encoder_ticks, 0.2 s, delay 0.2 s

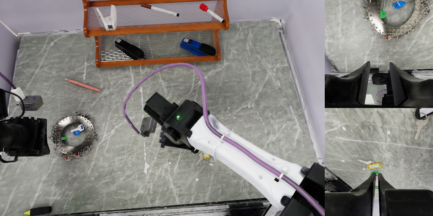R joints 45 109 86 -66 0 -32, 248 -88 92, 1 1 -100, 97 -23 1, 7. L joints 11 85 69 -66 2 14, 246 350 137, 16 -2 -99, -8 -100 0, 41. Camera 147 -5 748, 31 -1 -95, -7 -100 -1
2554,3293,3024,1300,2045,1682,7,2171,3015,2835,1300,2071,2213,41

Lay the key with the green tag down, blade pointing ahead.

2505,3415,3180,1260,2041,2243,0,2171,3015,2835,1300,2071,2213,40
